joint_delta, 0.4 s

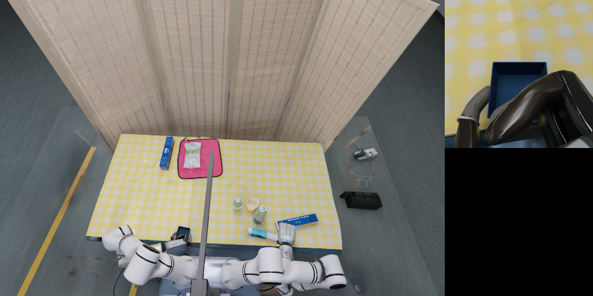R joints 1 -76 -11 -123 -71 96 -51, 213 -344 127, 17 24 -96, 98 -15 14, 67, tips -17 86 132, -25 143 137, -30 87 92, -42 91 72, -59 88 68. L joints -27 -104 37 -56 113 92 88, 197 168 49, 70 -9 -71, -13 -99 0, 63, tips 8 84 129, 24 136 140, 32 81 94, 39 80 74, 53 87 60. Camera -103 -29 1418, 54 1 -84, 6 -100 3

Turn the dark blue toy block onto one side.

R500500500500500500500498t500500500i500500500 L445565493341474457518474
